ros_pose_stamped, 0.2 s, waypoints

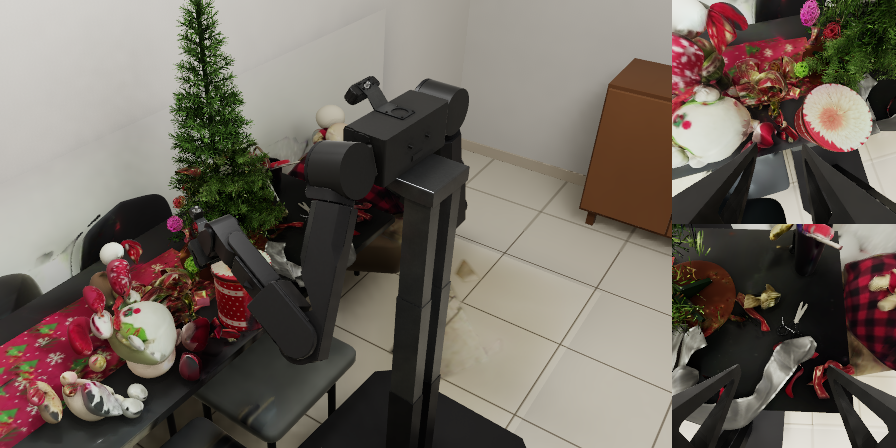R 514 -266 938, 58 5 -82, 8 -100 0, 99. L 416 349 1045, 56 -12 -82, -22 -98 -1, 50. Base. Camera -670 1199 2069, 52 -64 -56, -78 -62 0
right_pose: {position: {x: 0.5140, y: -0.2664, z: 0.9383}, orientation: {x: -0.952, y: -0.035, z: -0.303, w: 0.013}}
right_gripper: {position: 0.0993}
left_pose: {position: {x: 0.4160, y: 0.3490, z: 1.0446}, orientation: {x: 0.948, y: -0.107, z: 0.297, w: 0.030}}
left_gripper: {position: 0.0502}
base: {forward: 0.0000, left: 0.0000, turn_left: 0.000}

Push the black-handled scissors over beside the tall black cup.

right_pose: {position: {x: 0.5142, y: -0.2662, z: 0.9384}, orientation: {x: -0.951, y: -0.030, z: -0.308, w: 0.013}}
left_pose: {position: {x: 0.4169, y: 0.3489, z: 1.0442}, orientation: {x: 0.949, y: -0.108, z: 0.295, w: 0.028}}
left_gripper: {position: 0.0496}
base: {forward: 0.0193, left: 0.0036, turn_left: 0.000}
